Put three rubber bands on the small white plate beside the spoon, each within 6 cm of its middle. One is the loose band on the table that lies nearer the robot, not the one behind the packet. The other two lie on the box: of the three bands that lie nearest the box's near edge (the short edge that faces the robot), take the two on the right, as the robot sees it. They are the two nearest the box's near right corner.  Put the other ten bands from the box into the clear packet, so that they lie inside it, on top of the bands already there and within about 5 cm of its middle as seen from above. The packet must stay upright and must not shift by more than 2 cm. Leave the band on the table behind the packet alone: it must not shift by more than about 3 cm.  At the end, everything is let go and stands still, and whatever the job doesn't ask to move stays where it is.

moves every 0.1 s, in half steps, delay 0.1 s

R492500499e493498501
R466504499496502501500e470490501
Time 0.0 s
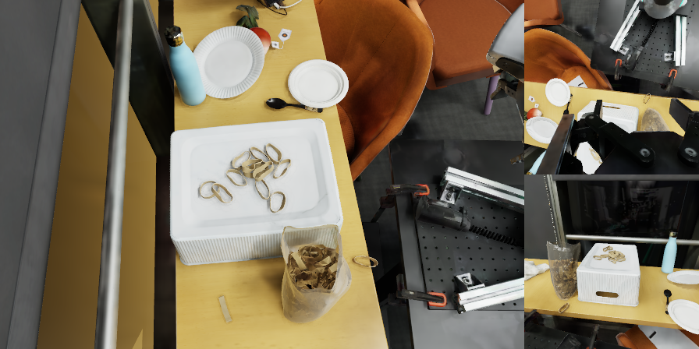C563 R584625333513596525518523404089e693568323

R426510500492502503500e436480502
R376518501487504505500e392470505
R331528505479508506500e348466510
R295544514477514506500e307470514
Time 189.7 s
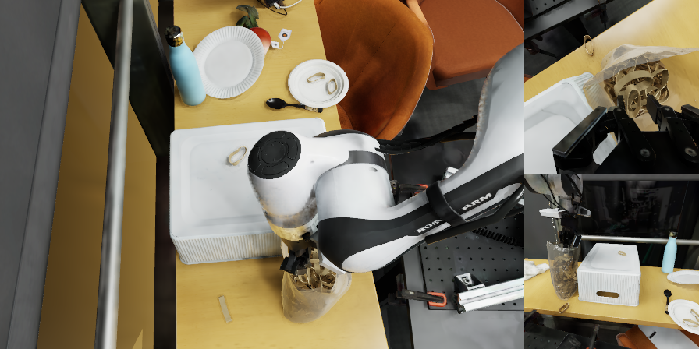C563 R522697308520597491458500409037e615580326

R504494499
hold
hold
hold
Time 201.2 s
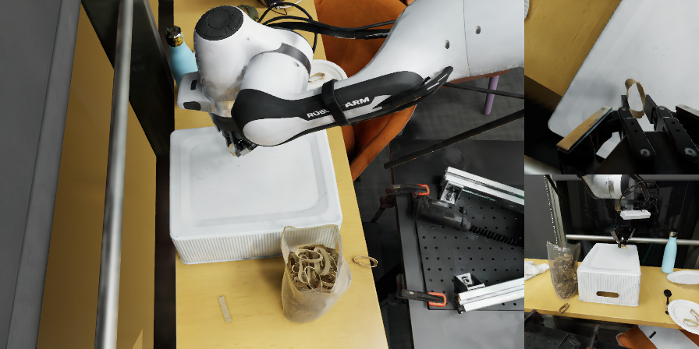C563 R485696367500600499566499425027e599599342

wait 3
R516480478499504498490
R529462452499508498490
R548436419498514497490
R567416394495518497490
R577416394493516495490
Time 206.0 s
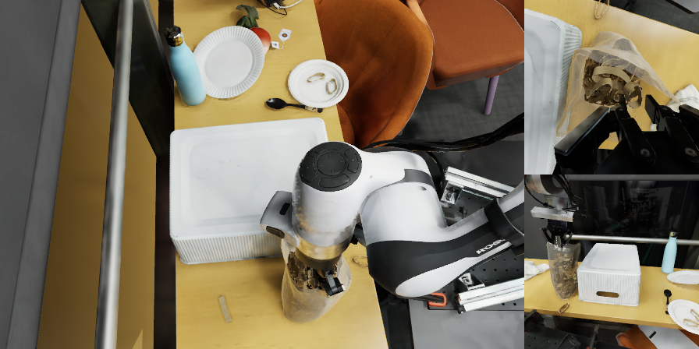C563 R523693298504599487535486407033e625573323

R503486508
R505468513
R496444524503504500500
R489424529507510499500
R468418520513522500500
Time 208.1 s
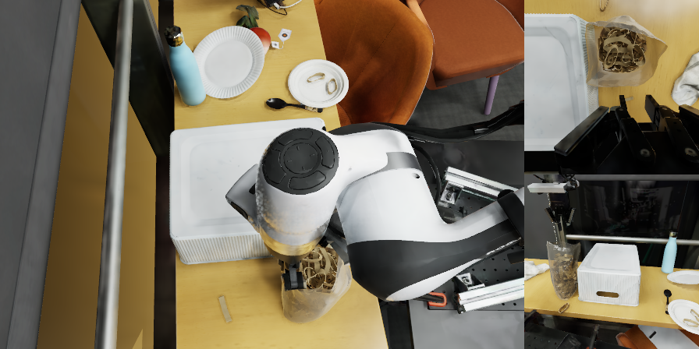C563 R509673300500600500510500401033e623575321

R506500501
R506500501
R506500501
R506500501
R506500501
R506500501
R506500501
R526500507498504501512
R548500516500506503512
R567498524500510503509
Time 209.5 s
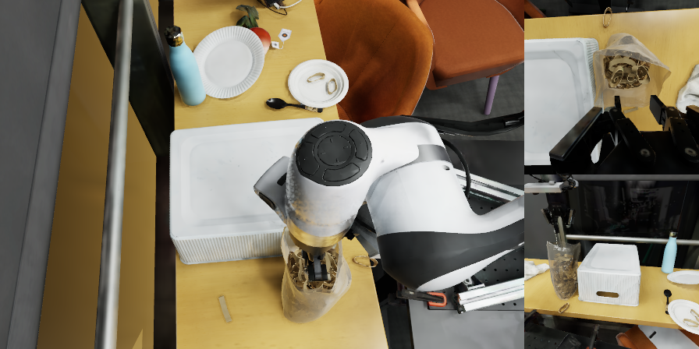C563 R520674304502600501506501400045e631570323

R581498526496514508500
R580504524495514509500
R577510521495514509500
R574522520495516509500
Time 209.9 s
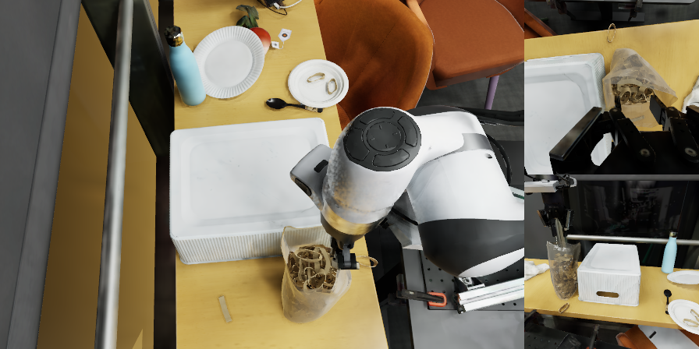C563 R532674309501600502501502400045e641566324

R570530519495516509500
R562540515495516509500
R557546514495516509500
R547554511493516508500
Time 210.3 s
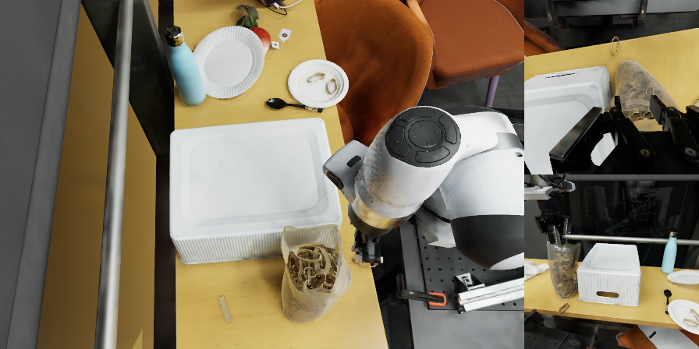C563 R542679312500600502495502400045e649564325

R539560510493514508500
R529564508493514508500
R522568506495516509500
R517570502496516508500
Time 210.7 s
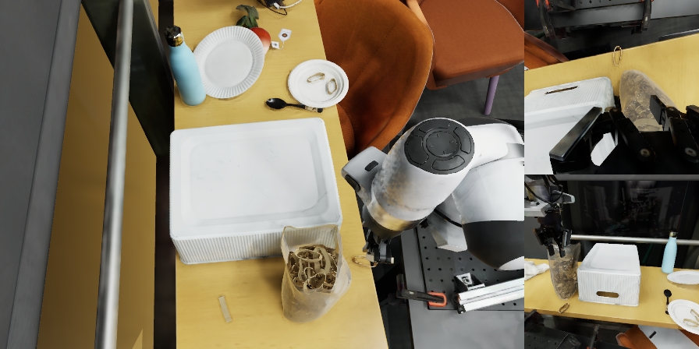C563 R549689314499600502491502400045e651564325

R512572503496516508500
R508576504495516507500
R507580505497516505500
R505580506497516505500
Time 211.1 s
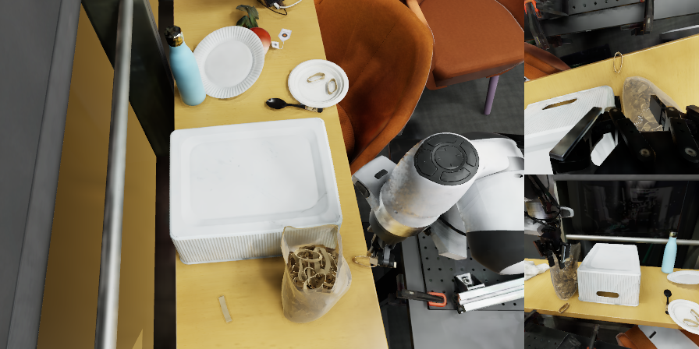C563 R553699315497600501485501401045e649564325

R505582506498514507500
R506582508498512507500
R506580508499510506500
R501558507499508506500
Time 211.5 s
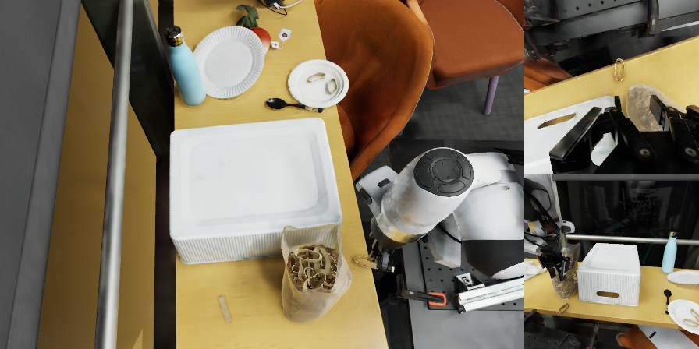C563 R556710315497600501479500402045e643566325

R499554508501506504500
R496548508499504506500
R496546511499504506500
R495538509499504506500
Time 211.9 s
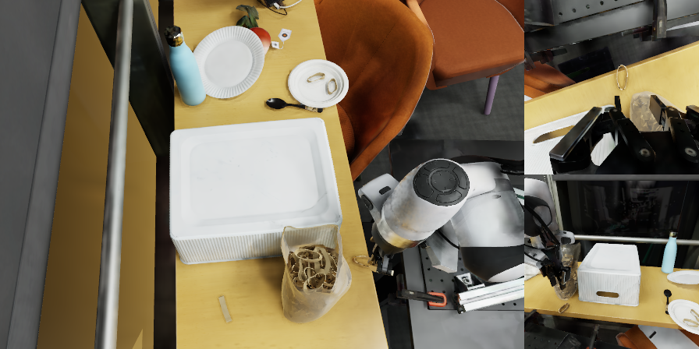C563 R558718316497600501478500402045e637568325

R493534508
R493530508
R492528506
R493526508
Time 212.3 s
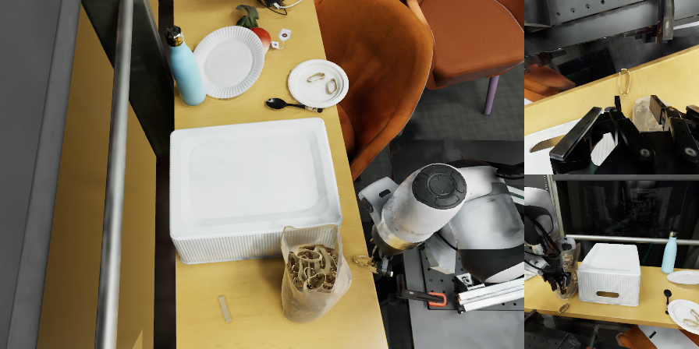C563 R559722316496600501478500403045e634569325

R492526506
R494526505
R494526505
R494520505
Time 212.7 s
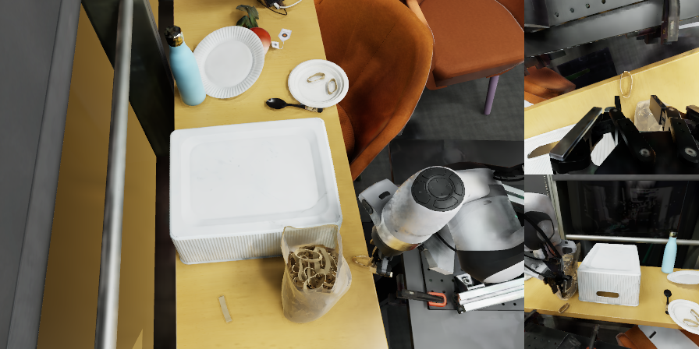C563 R559725317496600501477500403045e631570325

R491514505
R490508503
R490506503
R490506503
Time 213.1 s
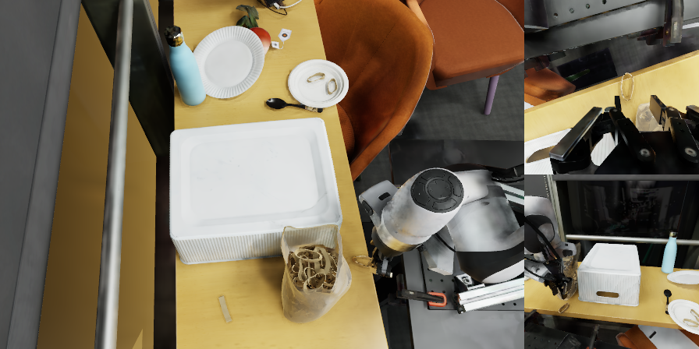C563 R560726317497600501477500403045e630571325

R490506503
R491506502
R494504502
R497502502
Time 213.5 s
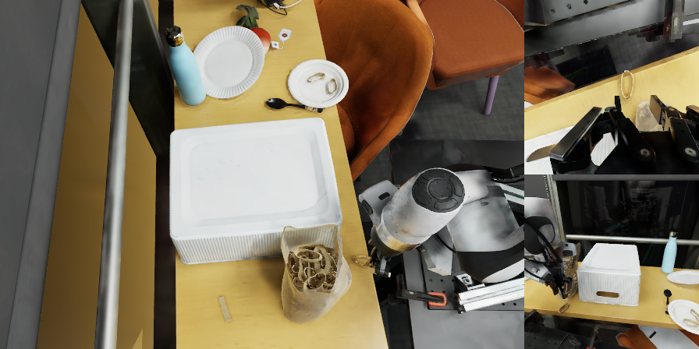C563 R559727317495600501476499403045e629571325

hold
hold
hold
hold
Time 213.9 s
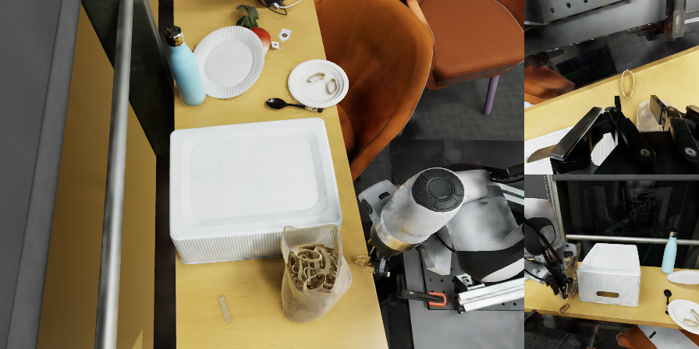C563 R558727317494600501476499403045e629571325

hold
R499518498500500500507
R499538498500500500507
R500558500500500500496
R500570500500500497493
R497572500
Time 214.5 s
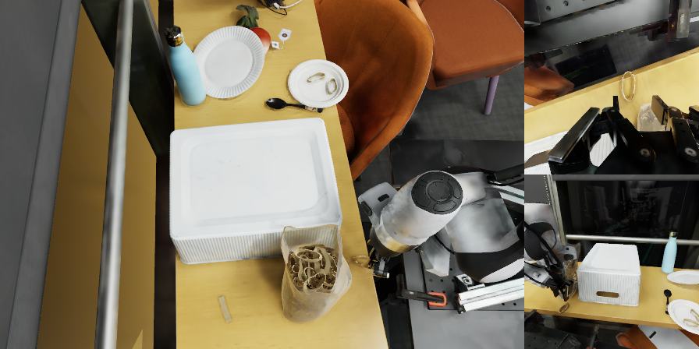C563 R559731317494600500476499403046e625573325

R492568499
R488558497
R486548495
R486538495
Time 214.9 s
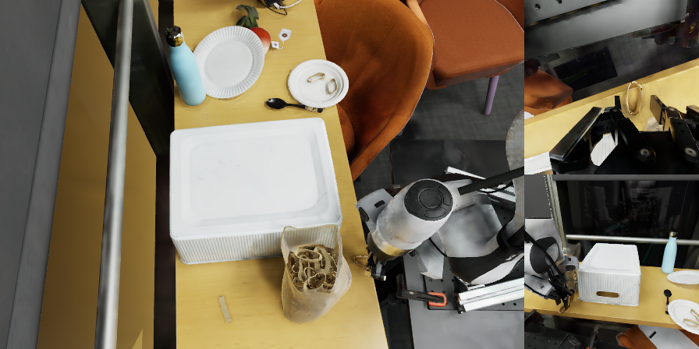C563 R560740318495600500476499403045e617578325

R488528497
R488518497
R488510497
R492502496
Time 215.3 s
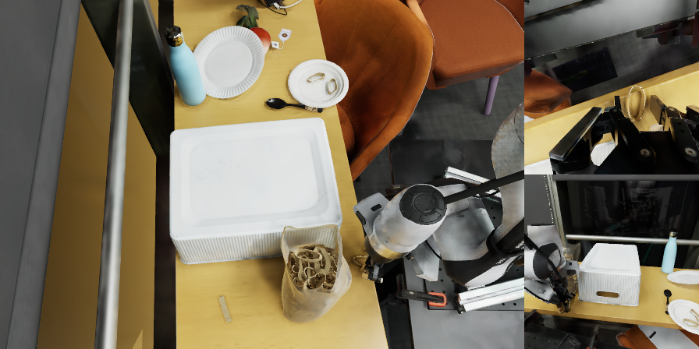C563 R559744318495600500476499403045e614581324

R495498497
R496498498501500502460
R496498498501500502460
R496498498501500502460
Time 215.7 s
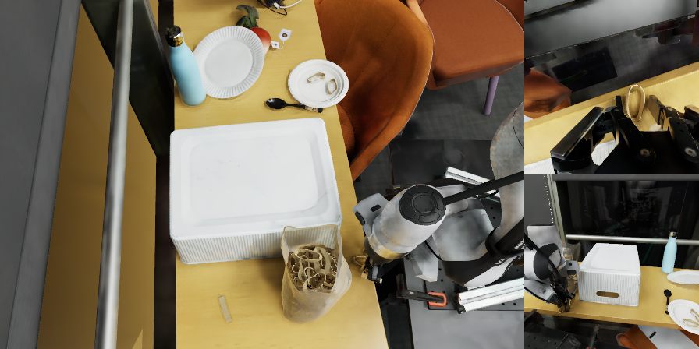C563 R559744318495600500476499403037e613581324

R499498498503500500468
R499498498502500499477
R500498497502500499477
R499498498500500500477
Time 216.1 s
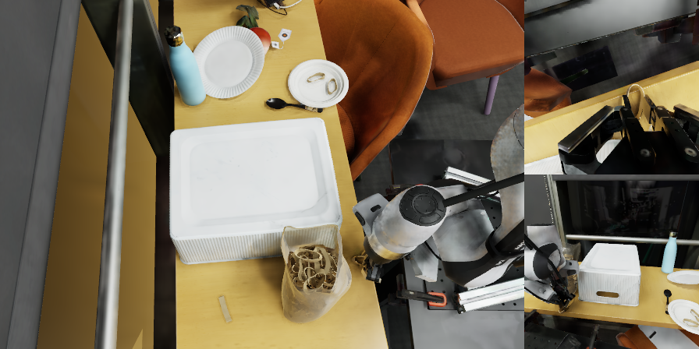C563 R559744318495600500476499403023e613581323

hold
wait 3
R500476500
R502452499
R504408499
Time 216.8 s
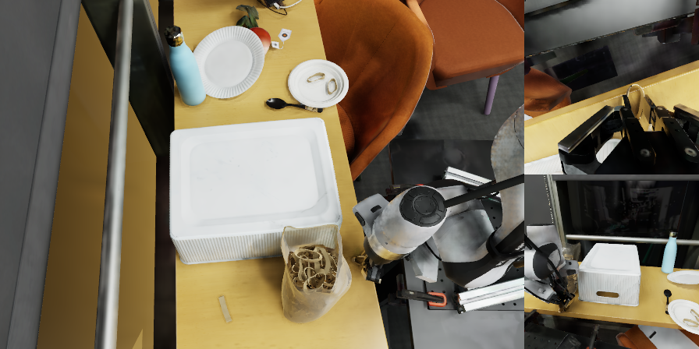C563 R558744318494600500476499403023e615580323

R511372501
R518342501
R525326503
R523326520
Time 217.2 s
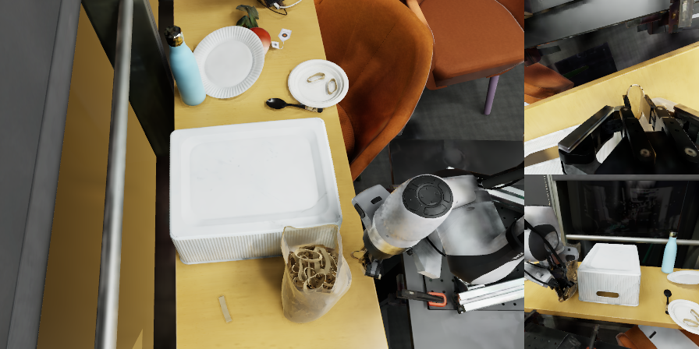C563 R555729317494600501475500403023e626573324

R520332535
R509354564
R500372584
R486390602
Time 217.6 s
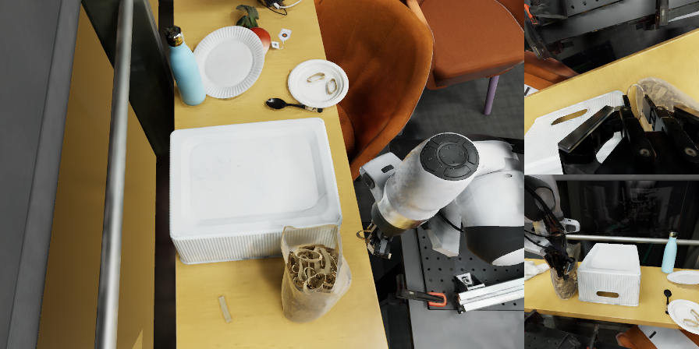C563 R554705323493600502475500403023e647565326

R474400609
R467410607496496495490
R465414601496496495490
R475442565496496495490
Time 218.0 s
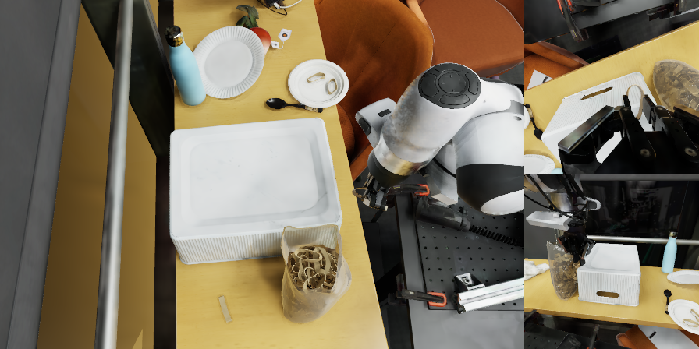C563 R550690340493600502474501403023e656563329

R487468533496496495490
R498488504495496497490
R503500495495494497490
R505502493495494497490
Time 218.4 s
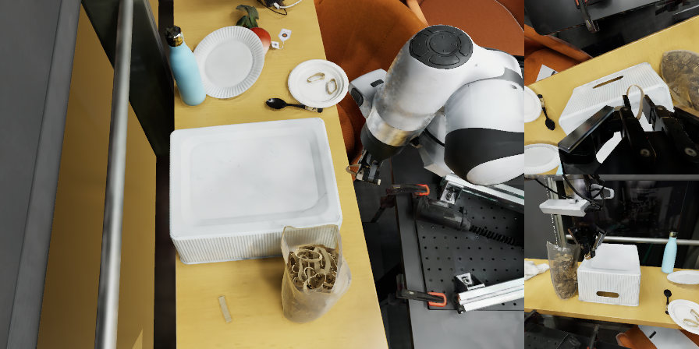C563 R547684347493600503474501403023e656563330

R505500493495496497490
R502500496
hold
hold
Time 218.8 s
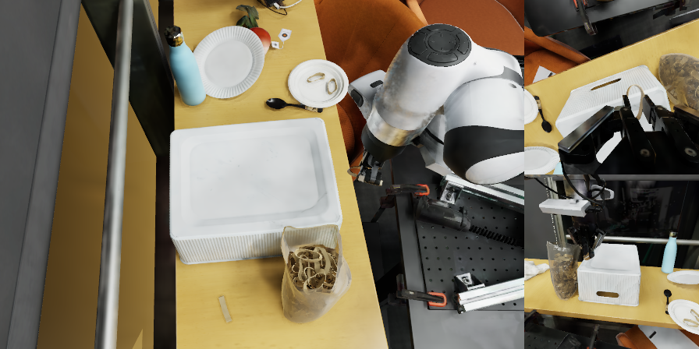C563 R548684346494600501476499403023e656563330

hold
hold
hold
hold
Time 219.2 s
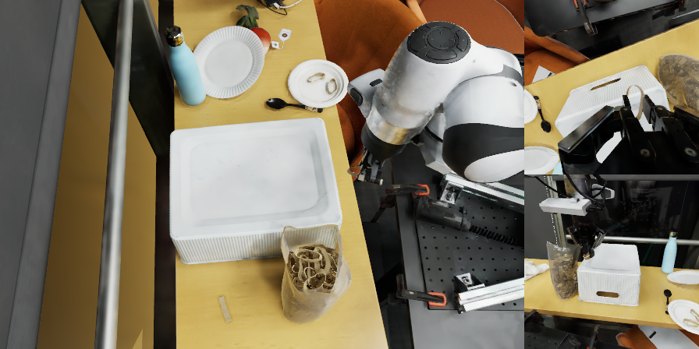C563 R548684346494600500476499403023e656563329

R493502508e490502500
R479502532502506499490e474504505
R456502567502514499490e446508512
R435506609500524497490e417516524
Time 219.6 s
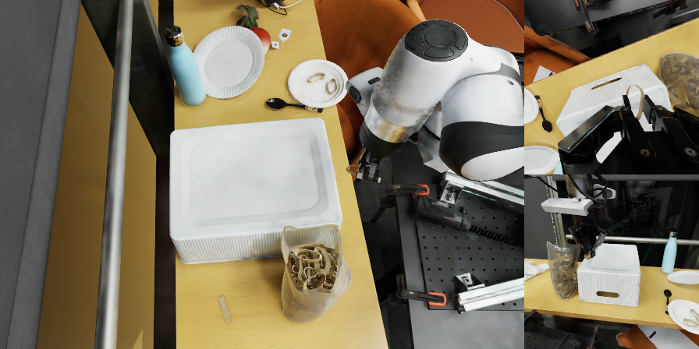C563 R547683348494600500475499403023e654564330

R417516654502532496490e388528539
R410528693501538494490e366542556
R410542723499542493490e354558576
R418556742499544493490e354574596
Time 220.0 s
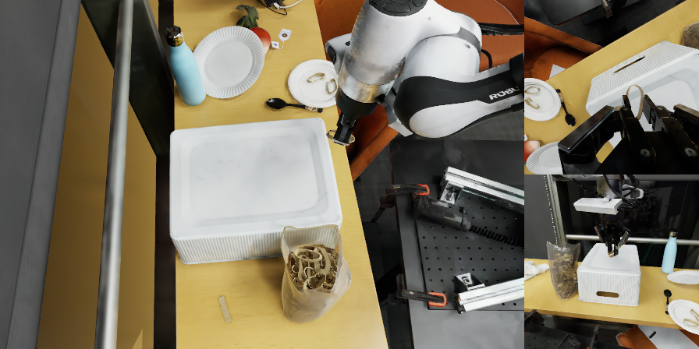C563 R538684370495600502460500408023e642567335

R432568751498544494490e362588613
R451576752496544495490e380600622
R471580741496542495490e399606625
R486578722498538497490e423608619
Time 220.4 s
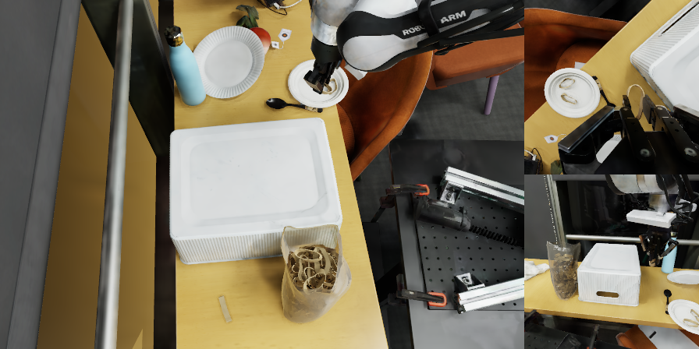C563 R532693408498600502440500420023e626577350

R497570691498532497490e443600606
R500556650499526498490e460586585
R496536599500518500490e473562557
R487516551500512500490e482538529
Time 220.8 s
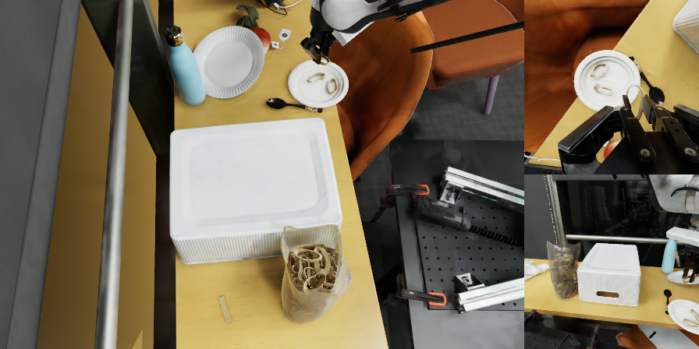C563 R535704437500600500428500430023e618590365

R481500518
R481490502
R486488498
R492488499
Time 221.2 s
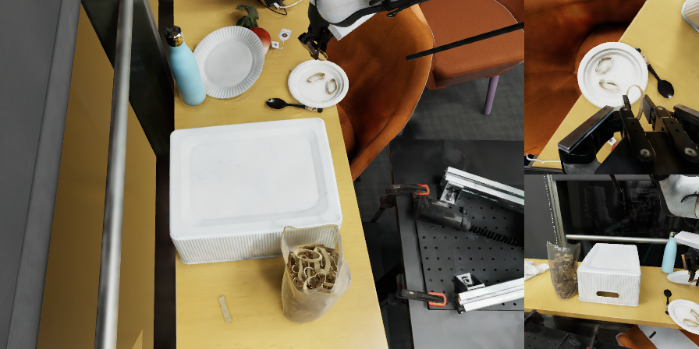C563 R534707442500600499427499432023e616594369

R496492501
R496494501
R497496500
hold
